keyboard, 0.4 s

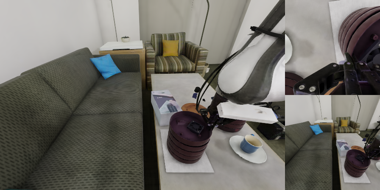R 270 384 320, -7 100 2, -98 -7 17, 4. Camera 547, -2 55 83, 100 3 0

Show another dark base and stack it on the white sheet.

> d1 f1 s1 k1 z15
